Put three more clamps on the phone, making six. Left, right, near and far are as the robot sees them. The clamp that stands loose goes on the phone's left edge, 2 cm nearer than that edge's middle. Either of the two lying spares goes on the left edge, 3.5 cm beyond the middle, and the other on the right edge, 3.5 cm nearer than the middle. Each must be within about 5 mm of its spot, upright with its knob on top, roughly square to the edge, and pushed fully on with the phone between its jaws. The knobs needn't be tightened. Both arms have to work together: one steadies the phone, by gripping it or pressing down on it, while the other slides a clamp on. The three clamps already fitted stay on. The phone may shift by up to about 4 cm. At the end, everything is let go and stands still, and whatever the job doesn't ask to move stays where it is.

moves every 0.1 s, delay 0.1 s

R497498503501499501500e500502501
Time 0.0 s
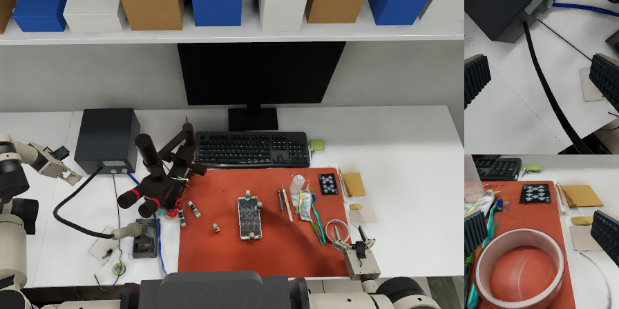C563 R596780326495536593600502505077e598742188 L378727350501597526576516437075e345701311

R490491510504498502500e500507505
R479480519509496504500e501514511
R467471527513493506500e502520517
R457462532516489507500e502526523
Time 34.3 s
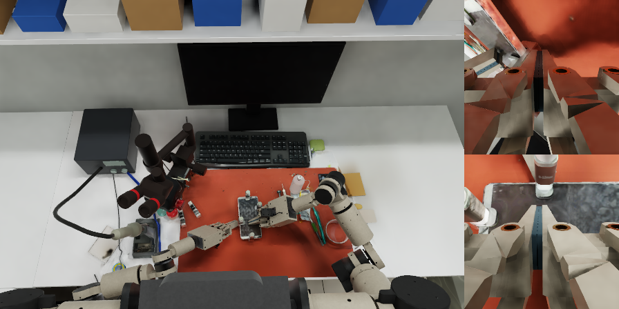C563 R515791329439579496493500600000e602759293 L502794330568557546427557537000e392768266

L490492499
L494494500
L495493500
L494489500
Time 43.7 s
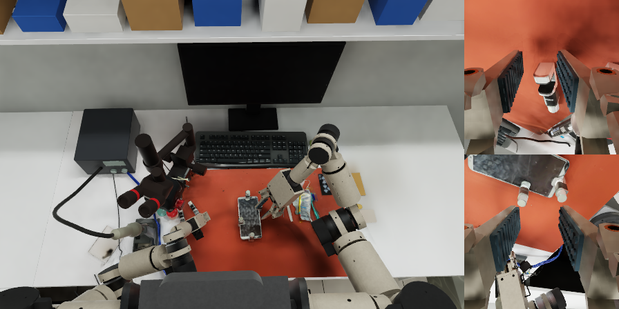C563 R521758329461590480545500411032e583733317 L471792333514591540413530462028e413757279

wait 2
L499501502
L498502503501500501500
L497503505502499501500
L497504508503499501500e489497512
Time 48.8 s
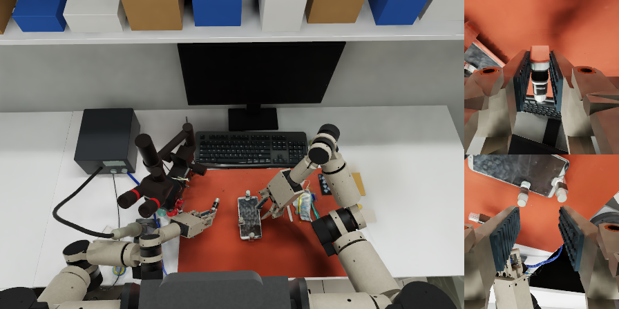C563 R521758329461590480545500411032e583733317 L481786336547575546415524547015e385752294

L505500503510514506490
L504499503511514506490
L504499503511513505490
L504497501511511502490
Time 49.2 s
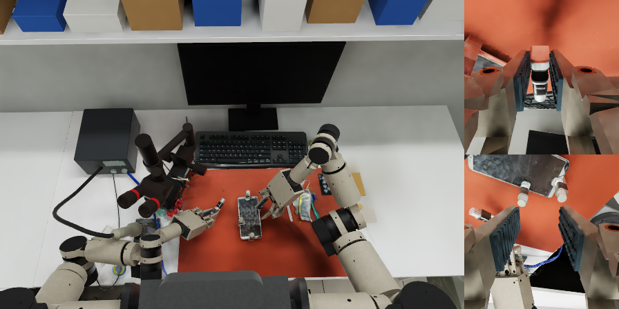C563 R521758329461590480545500411032e583733317 L483786337550572548425508566015e382751295

L504494498512510499490
L503492495511507495490
L503490493509505492490
L502493494506503494490
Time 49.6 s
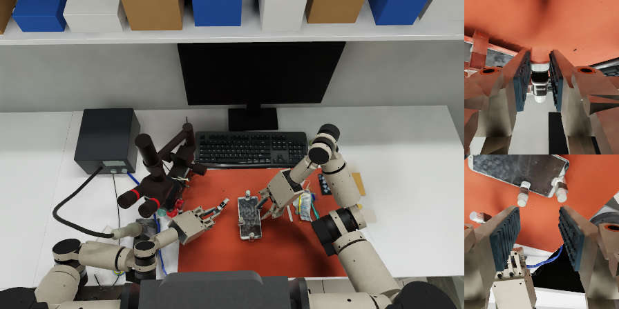C563 R521758329461590480545500411032e583733317 L485781336560560553433501574015e377753292

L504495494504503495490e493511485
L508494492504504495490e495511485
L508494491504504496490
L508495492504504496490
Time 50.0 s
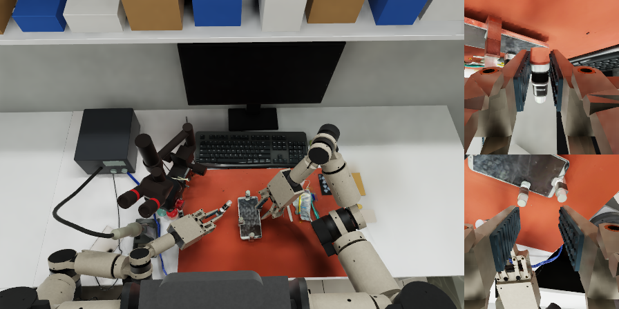C563 R521758329461590480545500411032e583733317 L487779333565553554436501577015e374757287

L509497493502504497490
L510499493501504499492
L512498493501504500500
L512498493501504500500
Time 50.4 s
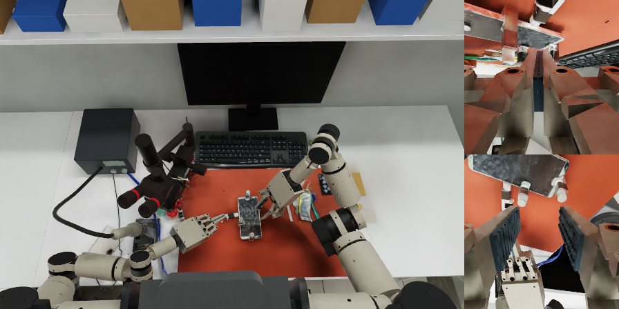C563 R521758329461590480545500411032e583733317 L492778330570549552440500580000e374757286

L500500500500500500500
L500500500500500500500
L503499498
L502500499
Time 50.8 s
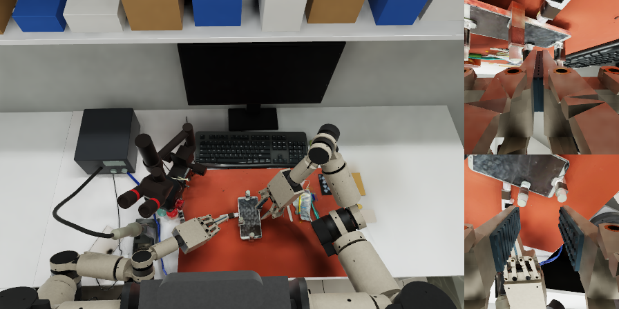C563 R521758329461590480545500411032e583733317 L493777329571549551442500581000e375757287

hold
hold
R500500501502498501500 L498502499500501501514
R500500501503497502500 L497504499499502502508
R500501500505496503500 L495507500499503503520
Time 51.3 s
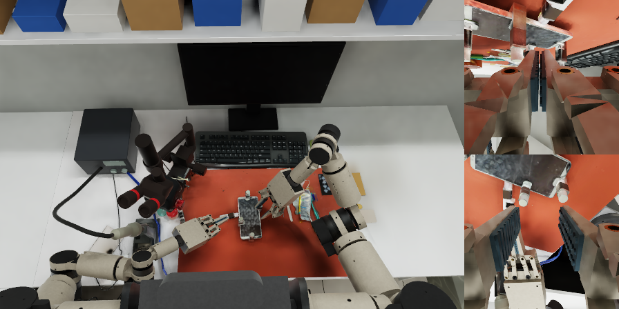C563 R521758329461590481547502412032e584733317 L493778329571550550443500582005e374757287

R499501501507494505500 L492510501499504503513
R499501501505496504500 L494507501499503502509
R499501500505496504500 L494507501498502503521
R499501501507494506500 L493510500498503504520
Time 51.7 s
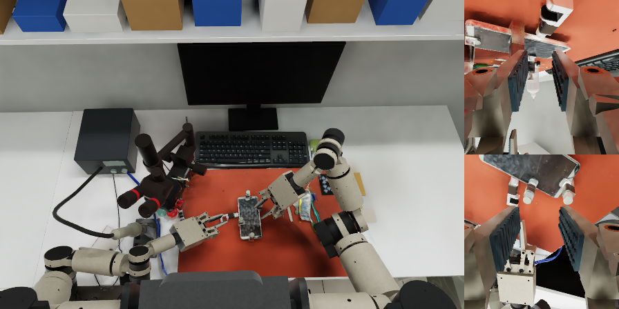C563 R521758329456589486552512416032e586736315 L491781329571554545446500584023e371754290

R500502501507494506500 L493510501499504504514
R500501500504497503500 L495506501499503502500
R499501500504497503500 L496506501499502501512e497502497
R499501501506495505500 L497508501499502502512e499503497
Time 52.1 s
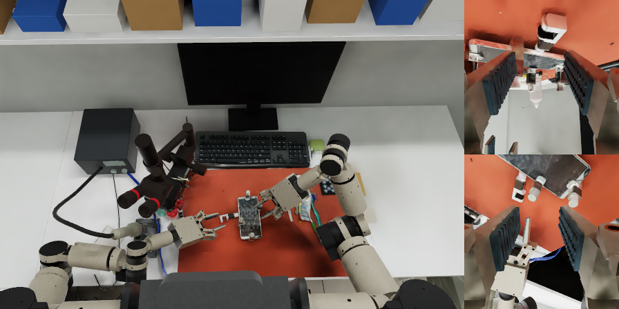C563 R520759330451586490557523421032e588740313 L488785329571558541450500587041e369751292

R500501501507495505500 L498508500499501502508
R500501500505496504500 L498506500
R499501500505495504500 L499507500500501501500
R499501501506495504500 L501507501
